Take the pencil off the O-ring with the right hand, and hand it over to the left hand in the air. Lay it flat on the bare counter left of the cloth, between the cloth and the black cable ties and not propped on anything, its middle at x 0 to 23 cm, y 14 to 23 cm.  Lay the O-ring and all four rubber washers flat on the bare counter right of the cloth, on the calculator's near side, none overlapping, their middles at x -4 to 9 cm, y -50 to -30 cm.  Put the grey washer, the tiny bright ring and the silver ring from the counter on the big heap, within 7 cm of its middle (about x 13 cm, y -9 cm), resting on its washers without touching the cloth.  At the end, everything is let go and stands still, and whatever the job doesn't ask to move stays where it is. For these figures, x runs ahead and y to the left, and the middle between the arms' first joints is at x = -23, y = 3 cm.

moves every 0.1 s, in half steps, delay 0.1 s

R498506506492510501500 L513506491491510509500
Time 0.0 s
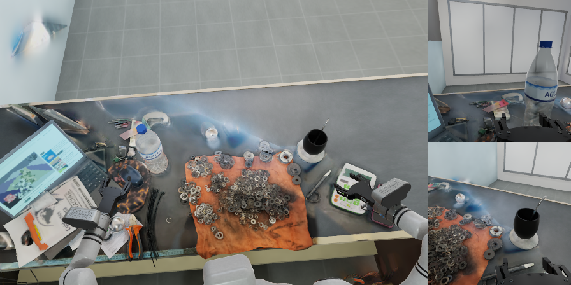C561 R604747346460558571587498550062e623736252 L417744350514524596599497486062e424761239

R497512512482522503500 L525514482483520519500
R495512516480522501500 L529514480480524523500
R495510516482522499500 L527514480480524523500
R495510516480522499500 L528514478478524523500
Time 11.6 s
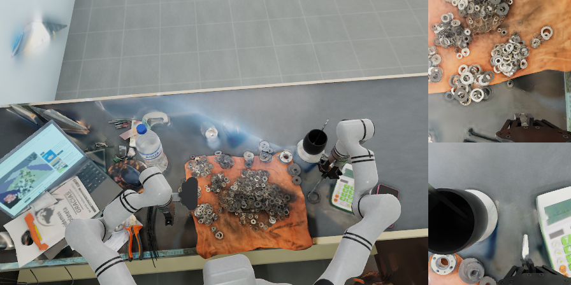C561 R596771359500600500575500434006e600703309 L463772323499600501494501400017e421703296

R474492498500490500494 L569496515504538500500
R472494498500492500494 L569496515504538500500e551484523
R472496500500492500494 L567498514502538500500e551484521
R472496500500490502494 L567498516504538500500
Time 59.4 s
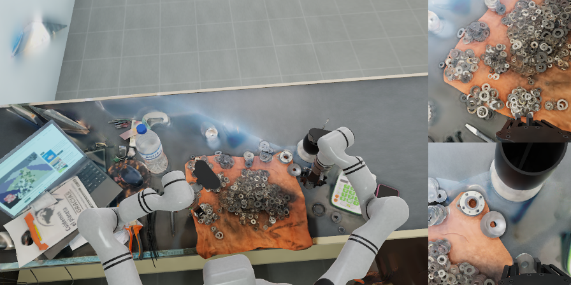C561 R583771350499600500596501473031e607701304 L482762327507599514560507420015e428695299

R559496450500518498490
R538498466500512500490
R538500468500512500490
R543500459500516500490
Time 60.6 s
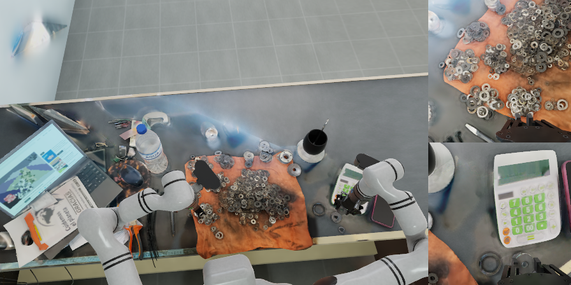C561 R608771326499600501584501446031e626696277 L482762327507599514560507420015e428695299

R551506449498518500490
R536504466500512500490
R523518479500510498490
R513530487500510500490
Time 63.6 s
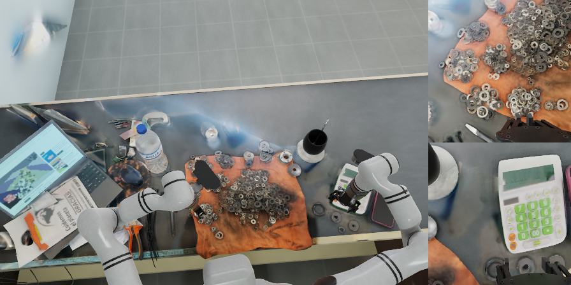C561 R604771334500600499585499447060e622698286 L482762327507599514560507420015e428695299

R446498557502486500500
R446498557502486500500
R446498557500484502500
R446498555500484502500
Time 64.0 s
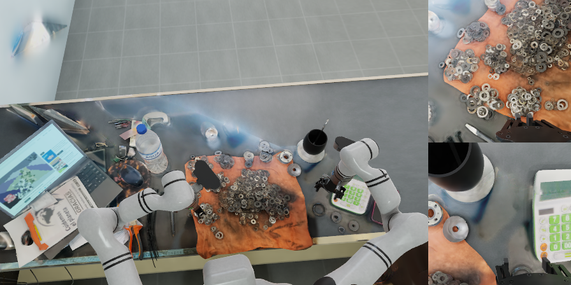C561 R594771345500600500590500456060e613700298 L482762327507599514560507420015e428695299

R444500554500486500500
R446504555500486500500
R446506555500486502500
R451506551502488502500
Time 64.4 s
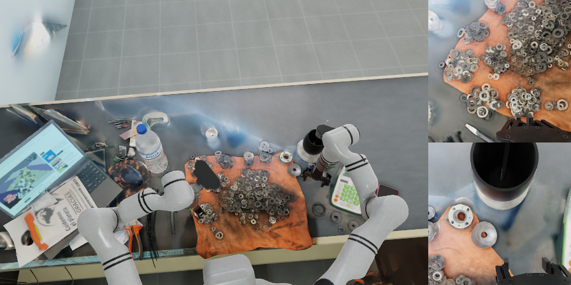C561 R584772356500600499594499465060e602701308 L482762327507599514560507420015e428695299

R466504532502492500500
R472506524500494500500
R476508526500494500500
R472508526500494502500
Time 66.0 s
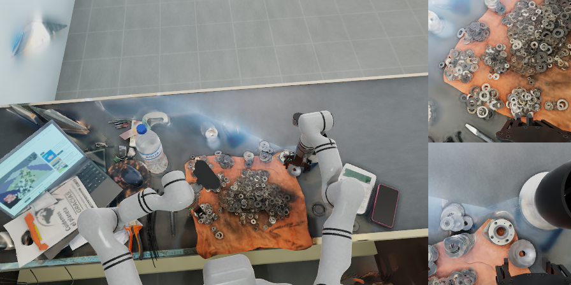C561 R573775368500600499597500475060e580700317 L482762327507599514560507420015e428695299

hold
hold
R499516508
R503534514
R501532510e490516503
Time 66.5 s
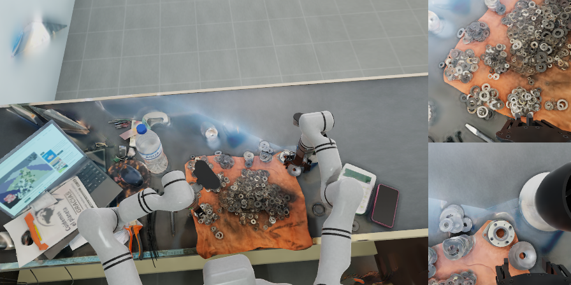C561 R573778370500600500597500475060e579701317 L482762327507599514560507420015e428695299

R498522502e506514500
R498514500e514512499
R500510500
R500504500502498500482
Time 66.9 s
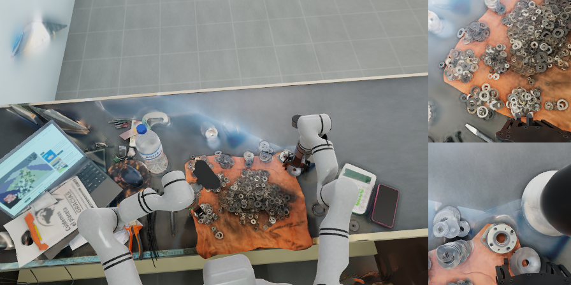C561 R573781370500600499597500474060e578703318 L482762327507599514560507420015e428695299

R500502502502498500482e510502499
R504502500500498500489e500500500
R506502498498500498493
R502494498500500498493
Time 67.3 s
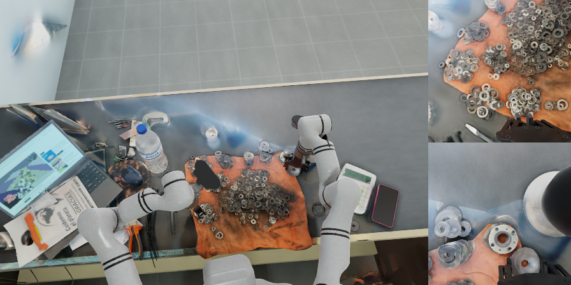C561 R573781370499600500597501475051e579703317 L482762327507599514560507420015e428695299

R500488498500500498493
R502462500
R500438502
R498454504
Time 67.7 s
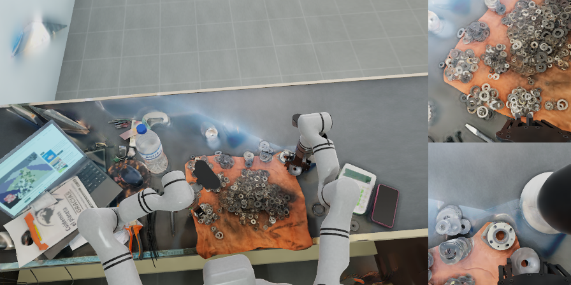C561 R573775369500600500597499475051e578701318 L482762327507599514560507420015e428695299

R498484504
hold
hold
hold
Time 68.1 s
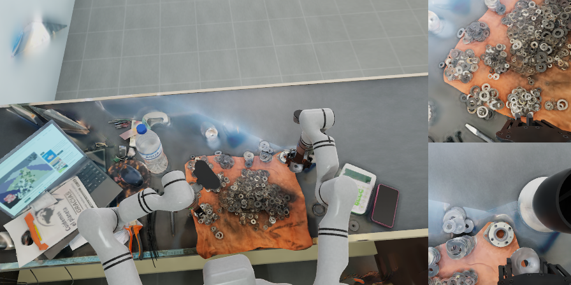C561 R573773370500600500597500475051e577698317 L482762327507599514560507420015e428695299

hold
R508494476500502502490
R508494472
R529496454498502498490
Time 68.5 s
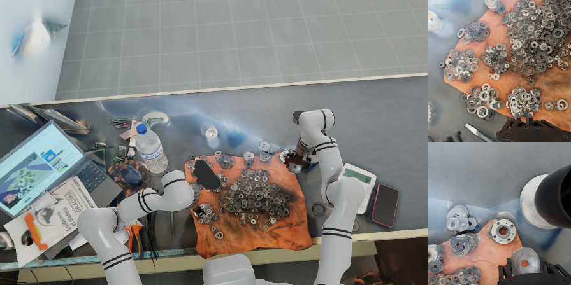C561 R574772367500600500597500474051e584699316 L482762327507599514560507420015e428695299

R526492446500508500490
R531494432500506500490
R535496432500506498490
R531498432498506500490
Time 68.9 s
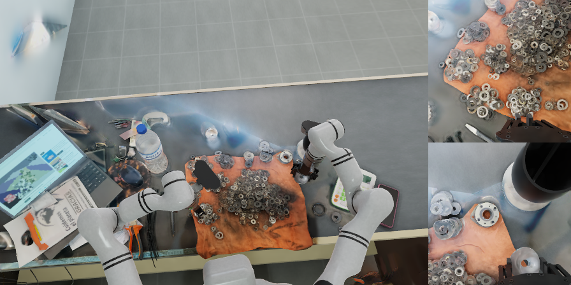C561 R578771354500600500595500469051e600702309 L482762327507599514560507420015e428695299

R530498434500508500490
R531500432500508498490
R530500434500506498490
R528500434500508500490
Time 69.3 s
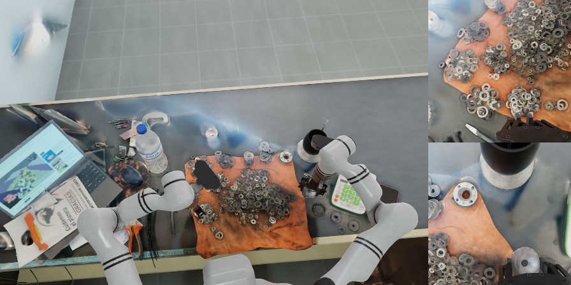C561 R582771341500600500593500464051e612702300 L482762327507599514560507420015e428695299

R529500432498508500490
R529500432498508500490
R526504434500508498490
R528506434500508498490
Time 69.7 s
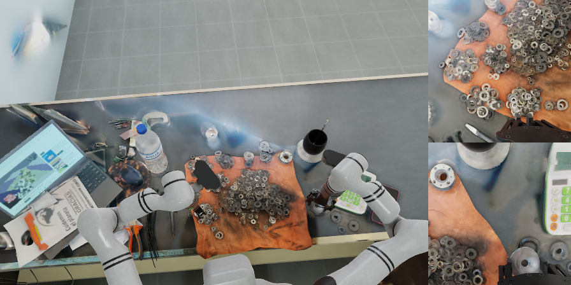C561 R587771327500600500591500459051e620701290 L482762327507599514560507420015e428695299

R526506440500506500490
R519506461
R512518477498506500490
R505526484
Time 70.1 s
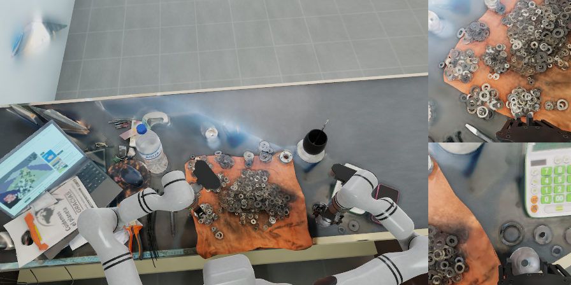C561 R591773319500600500590500456051e625701281 L482762327507599514560507420015e428695299

R505528486500504500490
R505524488
R503520492500504500490
R503516492
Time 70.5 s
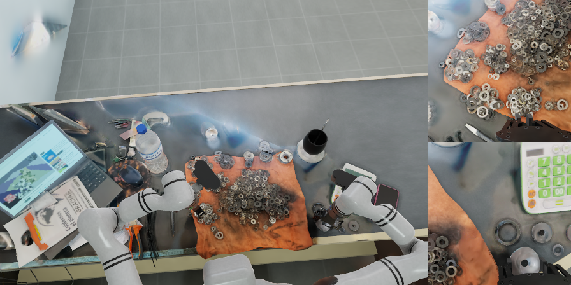C561 R591778316500600500589500454051e626703278 L482762327507599514560507420015e428695299

R502514494
R502512494
R500512494
R500510496
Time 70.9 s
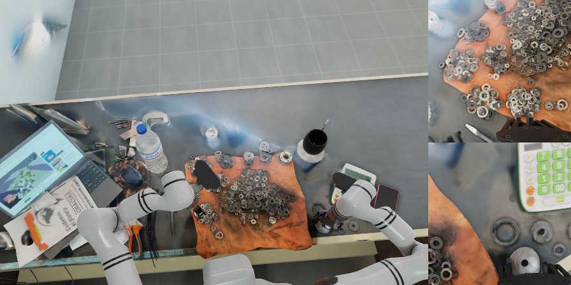C561 R592780315500600500588500453051e627704277 L482762327507599514560507420015e428695299

R500508498
R500506500500502500514
R500502498500502500510
R500500500500500500507
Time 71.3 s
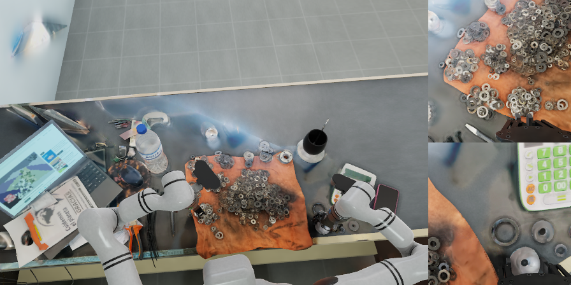C561 R592781315500600500588500453059e627705277 L482762327507599514560507420015e428695299

hold
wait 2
R498462500
R496424498
R480412495
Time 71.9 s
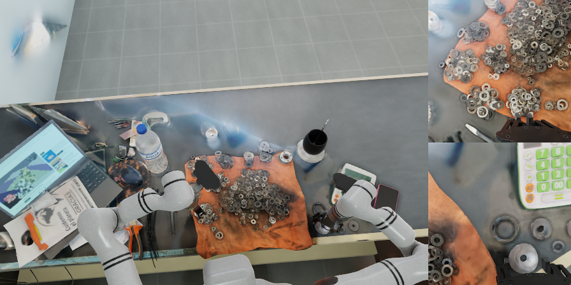C561 R591774315499600500588501453059e626701278 L482762327507599514560507420015e428695299

R465420488
R476454494
R494484500
hold
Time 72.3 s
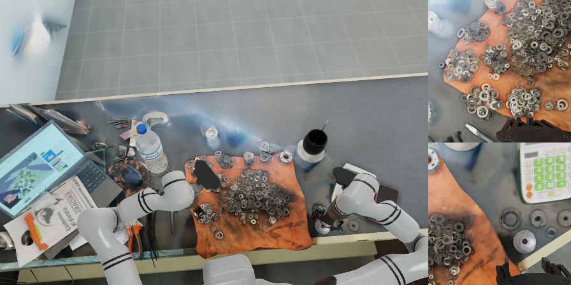C561 R586764313500600500588500453059e625694280 L482762327507599514560507420015e428695299

hold
hold
hold
hold
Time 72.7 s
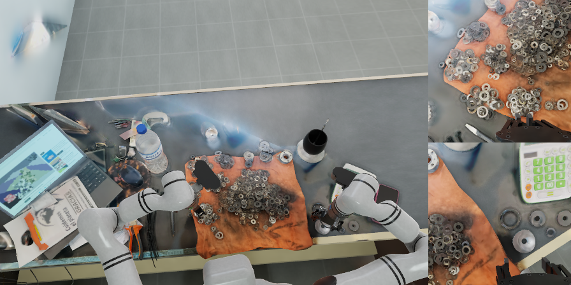C561 R586764313500600500588500453059e624694280 L482762327507599514560507420015e428695299

hold
hold
hold
hold
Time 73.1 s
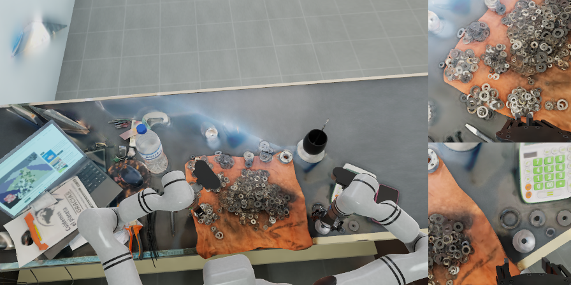C561 R586764313500600500588500453059e624694280 L482762327507599514560507420015e428695299

hold
hold
hold
hold
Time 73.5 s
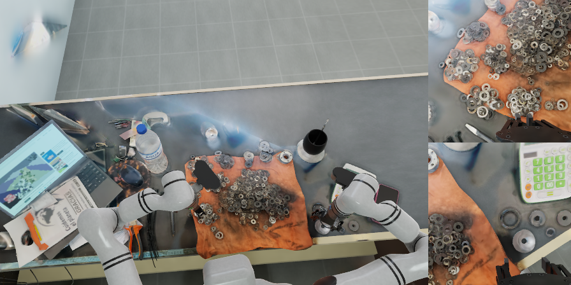C561 R586764313500600500588500453059e624694280 L482762327507599514560507420015e428695299

done
